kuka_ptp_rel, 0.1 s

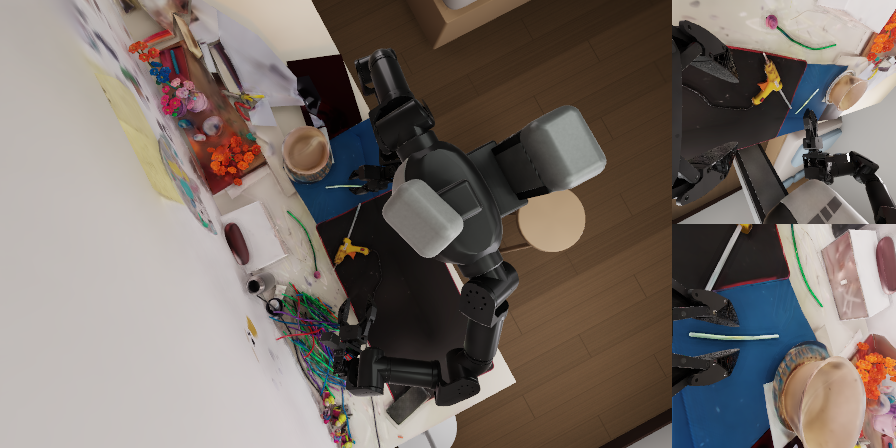R joints 21 -56 69 -134 -44 -23 -86, 138 -216 48, 57 -27 -78, -43 -90 0, 32. L joints -39 51 -48 -95 24 40 -96, 306 153 158, -55 -67 -49, -76 18 62, 85. Camera 296 -43 1484, -2 -5 -100, -89 47 0

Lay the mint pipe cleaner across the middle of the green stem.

R: PTP_REL {A1 -0.31, A2 0.70, A3 -0.32, A4 1.55, A5 -0.54, A6 -0.64, A7 0.76}
R: GRIP(18.5)
